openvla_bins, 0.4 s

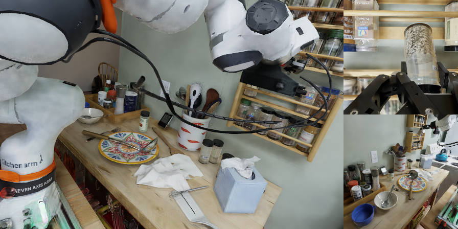R 358 -147 648, 55 11 83, -76 -36 54, 46. Camera 508, 17 -91 -37

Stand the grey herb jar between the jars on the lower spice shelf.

140 141 152 130 129 126 18
